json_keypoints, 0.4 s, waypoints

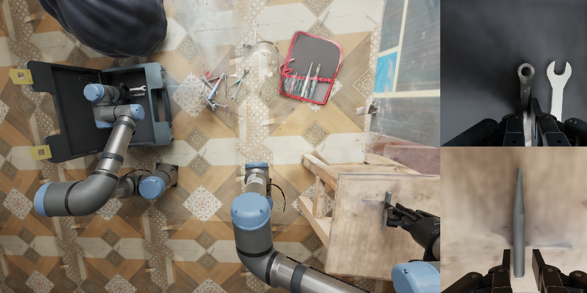R 219 -611 558, 0 0 -100, -11 99 0, 24. L 455 500 29, 0 0 -100, 98 20 0, 10. Camera 470 -143 1175, -21 9 -97, 10 -99 -12
{"right": {"points": [219.3, -611.5, 678.4, 221.6, -633.1, 558.4, 216.9, -589.4, 558.5]}, "left": {"points": [455.2, 499.4, 148.6, 470.0, 502.7, 28.6, 440.1, 496.7, 28.6]}}

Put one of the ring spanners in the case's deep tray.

{"right": {"points": [219.2, -611.6, 678.4, 221.5, -633.1, 558.3, 216.8, -589.4, 558.4]}, "left": {"points": [455.3, 499.3, 141.4, 477.4, 504.2, 21.4, 432.9, 495.2, 21.5]}}
